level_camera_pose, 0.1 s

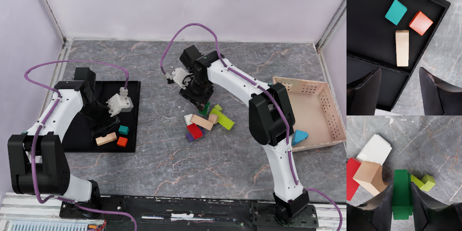R 88 885 547, -16 98 11, 48 -2 88, 23. L -250 856 444, 30 94 13, 37 1 -93, 51. Camera 955, -1 87 50, 100 1 0
R522721387484598511548498588023 L437714361530594513537501407051

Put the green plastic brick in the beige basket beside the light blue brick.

R525711384485598510548499588000 L440713362531594513540500408052
